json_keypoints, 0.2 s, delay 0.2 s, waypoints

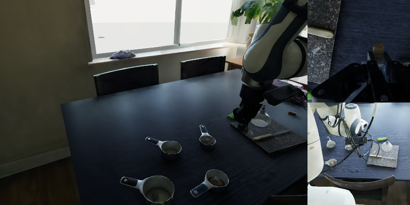R 540 -36 98, 3 2 -100, -9 100 2, 15. Camera 186 513 483, 79 -42 -45, -47 -88 0
{"arm": {"points": [536.0, -38.0, 218.3, 541.4, -53.1, 98.1, 538.4, -18.1, 98.7]}}

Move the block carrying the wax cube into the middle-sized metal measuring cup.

{"arm": {"points": [563.4, 33.3, 218.4, 564.7, 23.6, 98.3, 562.8, 43.9, 98.4]}}
